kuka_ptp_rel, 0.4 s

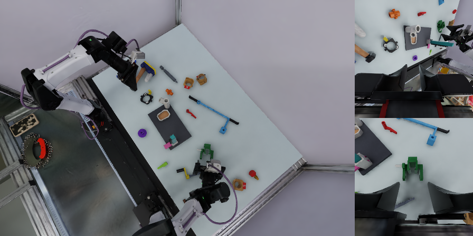R joints -11 89 32 13 -47 -35, 339 -254 55, 61 63 -49, 72 -70 1, 85. L joints 10 78 71 -65 38 -1, 260 246 207, 35 -58 -74, -3 -79 61, 35. Camera 217 -169 955, 15 21 -97, 81 -59 0

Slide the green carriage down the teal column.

L: PTP_REL {A1 -0.11, A2 0.05, A3 0.00, A4 0.00, A5 -0.23, A6 -0.01}
L: GRIP(34.9)
